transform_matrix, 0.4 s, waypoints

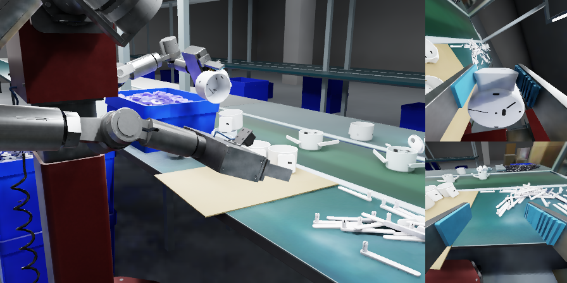R 283 -384 154, 93 0 -38, -1 -100 -3, 74. L 469 56 281, 3 -100 -8, -45 -8 89, 52. Camera -183 -924 389, 51 82 -25, 85 -53 0
right matrix: 0.377 -0.006 0.926 0.283 -0.028 -1.000 0.005 -0.384 0.926 -0.028 -0.377 0.154; gripper: 0.074
left matrix: 0.892 -0.451 0.029 0.469 -0.010 -0.085 -0.996 0.056 0.452 0.888 -0.080 0.281; gripper: 0.052

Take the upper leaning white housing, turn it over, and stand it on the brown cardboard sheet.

right matrix: 0.363 -0.025 0.931 0.332 -0.462 -0.873 0.157 -0.326 0.809 -0.488 -0.328 0.147
left matrix: 0.892 -0.451 0.029 0.469 -0.011 -0.085 -0.996 0.056 0.452 0.888 -0.081 0.281; gripper: 0.011
